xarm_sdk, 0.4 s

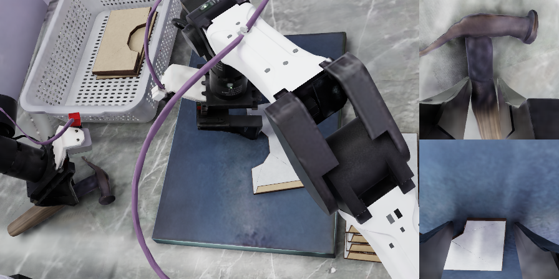R 371 10 41, -7 29 -95, 98 18 -1, 71. L 231 334 22, 9 -40 -91, -86 -50 13, 30. Camera -19 -189 717, 43 33 -84, 13 -95 -30
right.set_servo_cartesian([370.7, 10.3, 40.9, -179.1, -17.2, 100.0])
right.set_gripper_position(707)
left.set_servo_cartesian([231.1, 334.1, 22.5, 172.1, -22.7, -56.9])
left.set_gripper_position(296)

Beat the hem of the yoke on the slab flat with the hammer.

right.set_servo_cartesian([370.7, 10.3, 41.0, -179.1, -17.2, 100.0])
right.set_gripper_position(710)
left.set_servo_cartesian([220.8, 320.9, 21.9, 167.9, -25.2, -55.7])
left.set_gripper_position(0)
